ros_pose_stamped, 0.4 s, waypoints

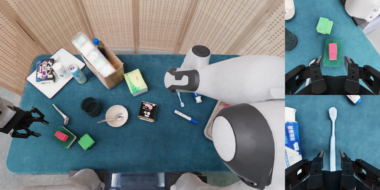R 514 -217 52, -2 0 -100, -26 96 1, 30. L 238 442 153, -21 -41 -89, -89 45 1, 46. Camera 151 -4 855, 36 0 -93, 4 -100 2
right_pose: {position: {x: 0.5144, y: -0.2168, z: 0.0516}, orientation: {x: 0.133, y: -0.991, z: -0.002, w: 0.011}}
right_gripper: {position: 0.0298}
left_pose: {position: {x: 0.2377, y: 0.4417, z: 0.1534}, orientation: {x: 0.511, y: -0.826, z: 0.123, w: 0.206}}
left_gripper: {position: 0.0456}

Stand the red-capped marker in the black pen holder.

right_pose: {position: {x: 0.4743, y: -0.3824, z: 0.0894}, orientation: {x: -0.073, y: -0.984, z: -0.012, w: 0.161}}
right_gripper: {position: 0.0297}
left_pose: {position: {x: 0.2377, y: 0.4417, z: 0.1536}, orientation: {x: 0.511, y: -0.826, z: 0.124, w: 0.205}}
